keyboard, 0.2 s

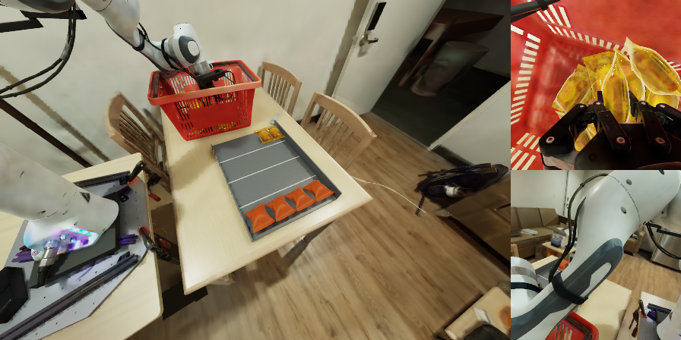R -220 470 777, 22 96 -18, -78 7 -62, 39. Camera 575, 0 80 61, 100 1 0

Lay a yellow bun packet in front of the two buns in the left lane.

> a4 r25 w3 x1
